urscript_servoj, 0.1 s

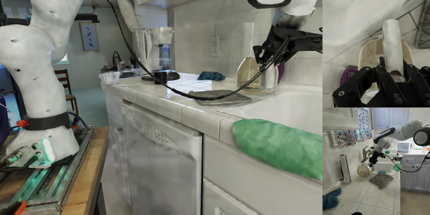R joints -5 35 -6 -79 44 110 -102, 743 22 103, 14 59 -80, -97 24 1, 27. Camera 271 -630 185, 13 95 -29, 99 -14 -5
servoj([-0.0822, 0.6164, -0.1090, -1.3741, 0.7663, 1.9198, -1.7815])
rq_move(172)

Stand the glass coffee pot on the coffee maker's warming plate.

servoj([-0.0806, 0.5977, -0.1110, -1.3993, 0.7664, 1.9298, -1.7905])
rq_move(254)
